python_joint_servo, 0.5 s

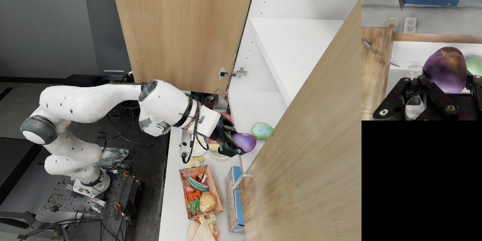R joints -64 -4 59 -93 9 146 -11, 729 -27 578, 81 0 -58, -4 100 -6, 57. Camera 573 -356 1057, -8 65 -76, 99 12 0
arm.servo_j([-1.115, -0.063, 1.037, -1.625, 0.152, 2.552, -0.188])
arm.gripper.move(0.057)

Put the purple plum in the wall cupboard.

arm.servo_j([-0.826, 0.340, 0.971, -1.302, -0.378, 2.484, 0.118])
arm.gripper.move(0.017)
